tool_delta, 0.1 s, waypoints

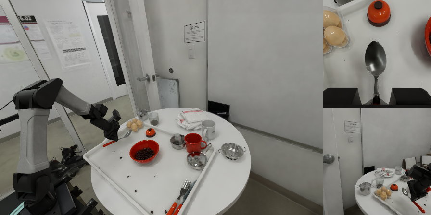R -361 505 677, 47 84 29, 44 7 -90, 10. Camera 575, -6 44 90, 99 15 0

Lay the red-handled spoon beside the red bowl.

R559573485509499488490
